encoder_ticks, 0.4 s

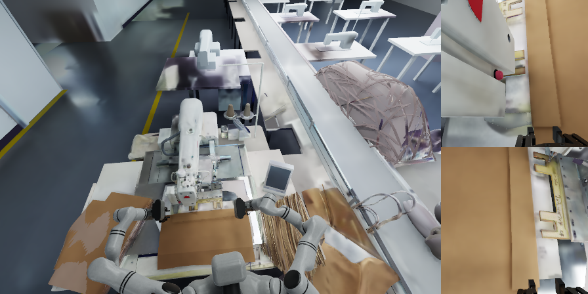R joints 54 77 -113 -94 -107 -75 143, 424 -86 92, 32 35 -88, 94 0 34, 30. L joints -34 -52 112 69 72 70 -87, 427 328 95, 33 -34 -88, -93 0 -35, 31. Camera -50 35 1207, 66 -4 -75, -9 -100 -2
2662,2919,764,978,830,1197,3675,30,1656,1456,3327,2831,2864,2841,1058,31

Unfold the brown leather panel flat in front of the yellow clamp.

2663,2903,772,966,840,1189,3678,31,1663,1475,3321,2837,2855,2851,1059,31
